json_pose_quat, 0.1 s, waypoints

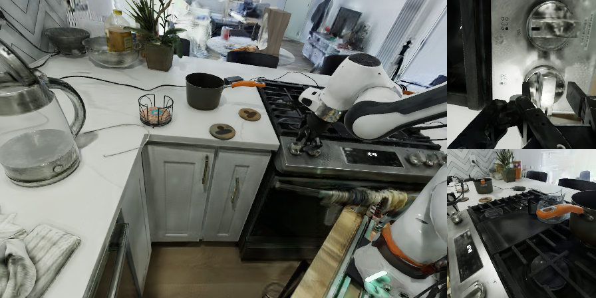R 389 -91 33, 20 -18 -96, -74 62 -27, 42. Camera 201 600 472, 48 -62 -62, -70 -69 15
{"arm": {"position": [0.389, -0.091, 0.033], "rotation": [0.052, -0.419, 0.898, -0.126], "gripper": 0.042}}

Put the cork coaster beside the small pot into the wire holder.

{"arm": {"position": [0.390, -0.091, 0.034], "rotation": [0.050, -0.423, 0.896, -0.125]}}
